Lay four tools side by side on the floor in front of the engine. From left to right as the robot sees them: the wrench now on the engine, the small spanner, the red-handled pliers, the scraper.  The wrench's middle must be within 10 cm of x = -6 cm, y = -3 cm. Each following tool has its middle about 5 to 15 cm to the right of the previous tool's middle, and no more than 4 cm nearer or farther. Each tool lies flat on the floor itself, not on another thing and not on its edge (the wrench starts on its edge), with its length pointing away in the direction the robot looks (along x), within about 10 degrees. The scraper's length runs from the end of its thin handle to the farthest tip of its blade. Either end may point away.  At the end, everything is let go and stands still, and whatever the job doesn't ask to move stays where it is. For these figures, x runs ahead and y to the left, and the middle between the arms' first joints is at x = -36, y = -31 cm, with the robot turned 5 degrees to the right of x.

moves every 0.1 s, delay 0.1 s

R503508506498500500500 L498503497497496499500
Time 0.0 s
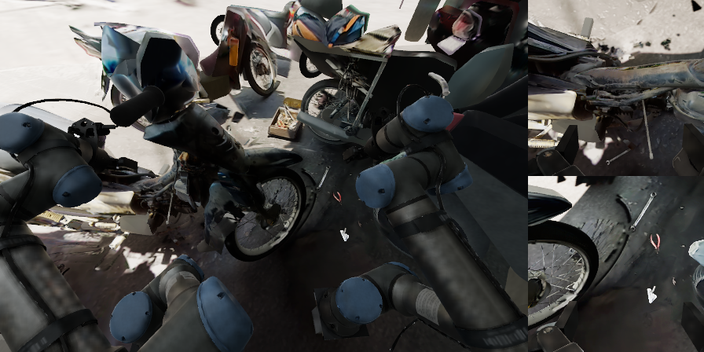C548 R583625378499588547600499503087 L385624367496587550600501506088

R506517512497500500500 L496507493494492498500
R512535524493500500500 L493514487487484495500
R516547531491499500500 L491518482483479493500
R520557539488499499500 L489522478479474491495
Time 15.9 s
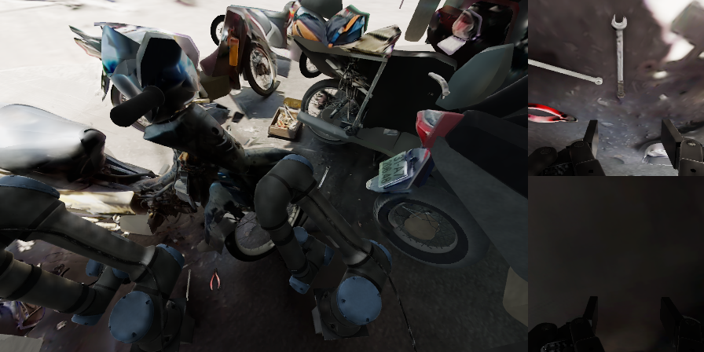C548 R559785360519598510403517519056 L377768340549582530448500585057

R565504536509506500500
R565503536509506501500
R565504536510506501500
R566504536511506501500
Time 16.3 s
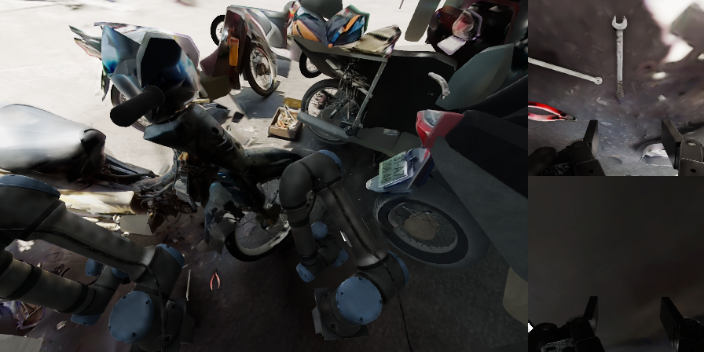C548 R582786373520596519405514529056 L377768340549582529448501585057

R566505536512506500500
R566504537512506500500
R565504536513506501500
R564504535513506501500
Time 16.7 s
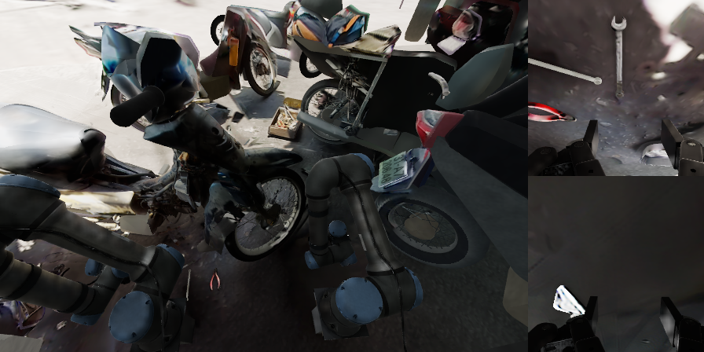C548 R606788387521592532408508538056 L377768340549582529448500585057

R555504530512505501500
R547504527510504500500
R532503518507503500500
R524502513505502500500
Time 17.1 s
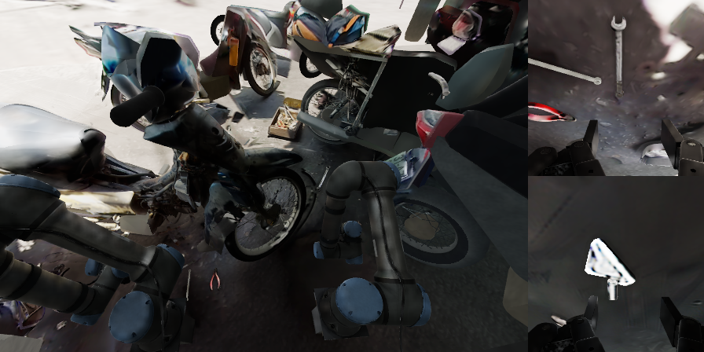C548 R624789397522588543410501544056 L377768340549582529448500585057

R511500506
R505500504
hold
hold
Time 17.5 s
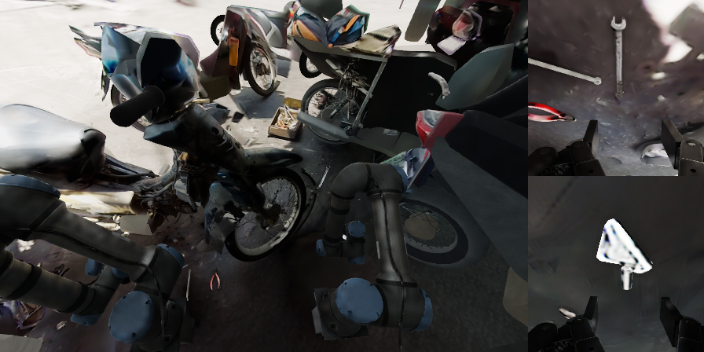C548 R627789399522587545410500544056 L377768340549582529448500585057

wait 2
L502508500500502501500
L504516501499504503500
L510532502497508506500
L513542503495511508500
L514545503495512508500
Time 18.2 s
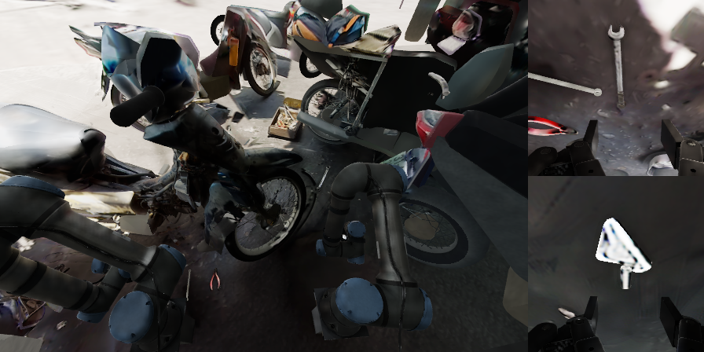C548 R627789399522587545410500544056 L379778341545586523455500590057

L512541502496510508500
L509529501498507506500
L507522501498505504500
L503510500499503501500
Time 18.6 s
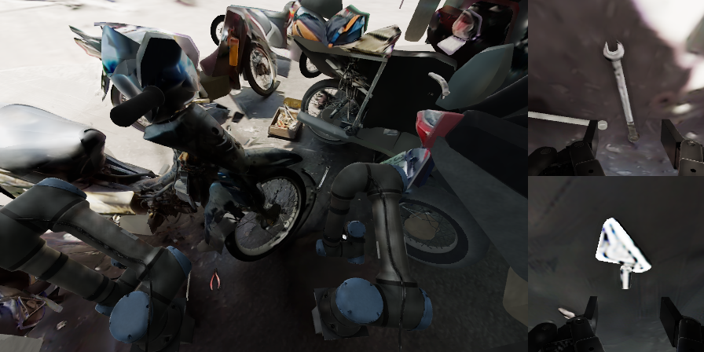C548 R627789399522587545410500544056 L382789342540590515465500594057

L502505500
hold
hold
hold
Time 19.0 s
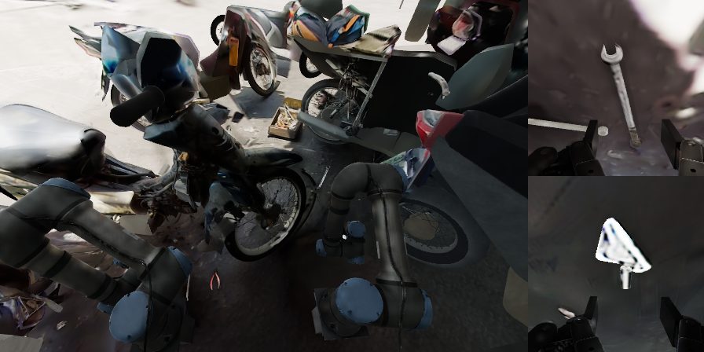C548 R627789399522587545410500544056 L382791342540591514466500594057

R502508503500500500487 L499507498499497503489
R504516506500500500487 L497513496498493505489
R506520507500500500478 L498519495497492506481
R505518506500500500490 L499518496497493504491
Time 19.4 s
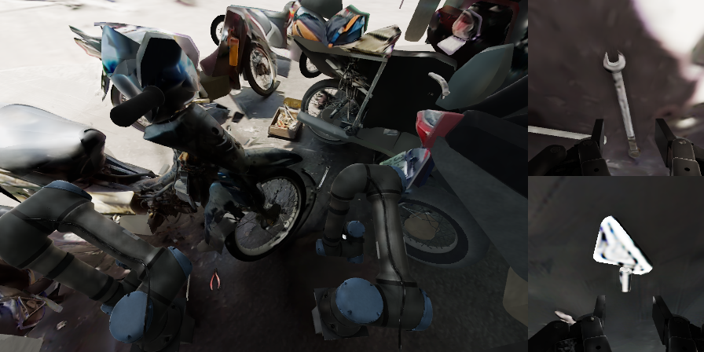C548 R628793401522586545410500544042 L381794341534593515460500592045

R504514505500500500487 L501516498498496503489
R503513504 L502513499499497502500
R503508502 L502509500
R502506500 L502506500
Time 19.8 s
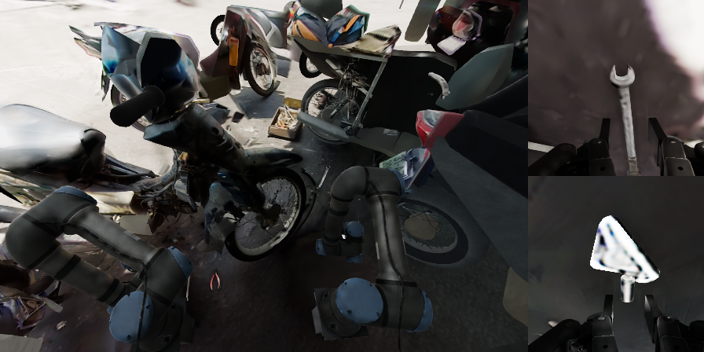C548 R629798403522586545410500544029 L381799341531594515456500590034

R501503499499500500471 L501503500500500500466
R500503499499500500471 L501502500500500500466
R500502499500500500472 L500501500500500500466
R500500500500500500488 L500500500500500500482
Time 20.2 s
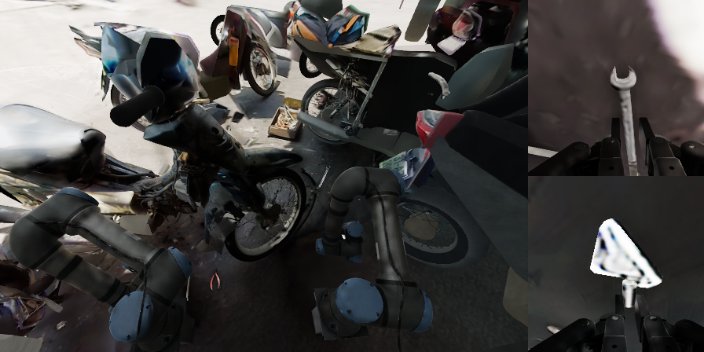C548 R629798403522587545410500544011 L382800341530594515456500590009

R500500499500500500489 L501500499500500500492
R500501499500500500489 L501500499500500500492
R499495497 L500495499500500499492
R497490494 L498490498
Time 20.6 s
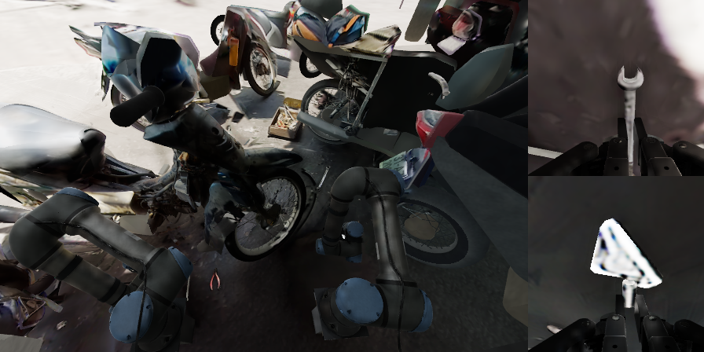C548 R629798403522586545410500544011 L382800341531594515456500590008

R494478488 L494478497499501499492
R493469485 L491470495
R495477489 L493477497
R498490496 L497490498
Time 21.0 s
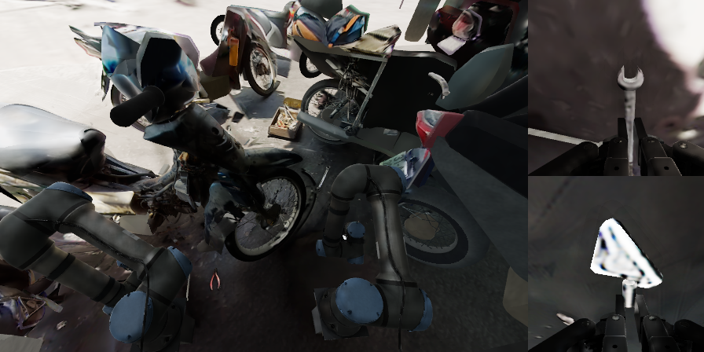C548 R627789398522587545410500544011 L379791340532594514457501590008

hold
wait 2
R491496496499500500490 L505495498502504499492
R483491493498499499490 L510490495505508497492
R464483485495499498490 L521477491510517493492
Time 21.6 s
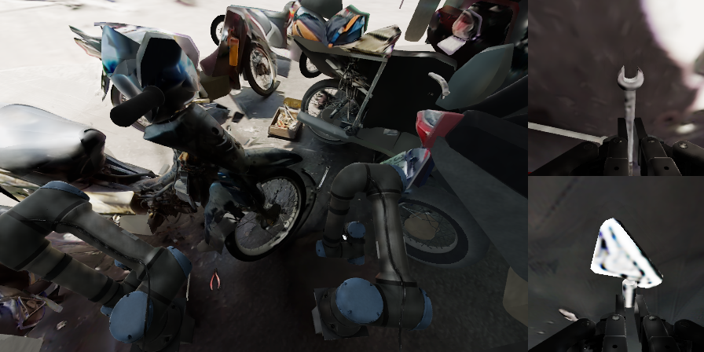C548 R624788397522587544410501544011 L381789339534593514461500592008

R452478480494499497490 L527468489513523490492
R439478473492498497490 L534462488515530488492
R437479472492498497490 L535462488515532487492
R434483470492498497490 L537469489515532486492
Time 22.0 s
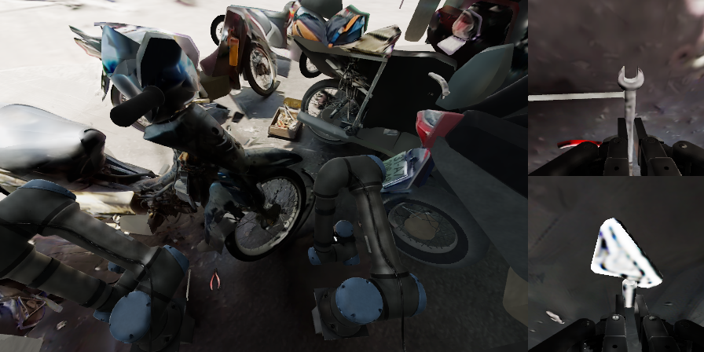C548 R605781388525590537409508541011 L393777335552584515493486599008

R434485470492498498490 L537474489515532486492
R433490469493497498490 L535493490519529486492
R433492470493497498490 L533506490522527485492
R433496468494496498490 L529530491526523484492
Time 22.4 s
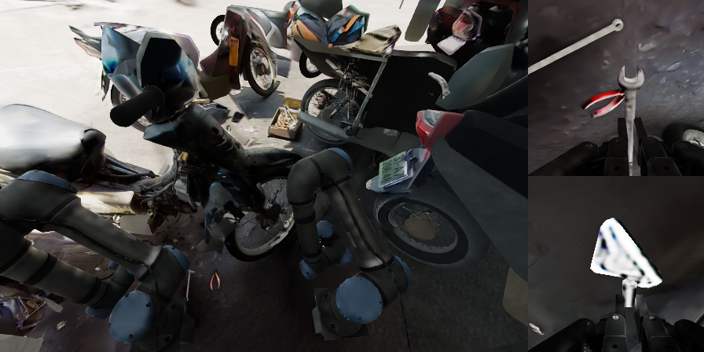C548 R580777376527592529408515537011 L406773331571570510525462589008

R433497468494496498490 L527542491528521485492
R433500467496496498490 L522552492528522488492
R433501467497496498490 L518553493526525492492
R434502466498496498490 L511536495517531502492
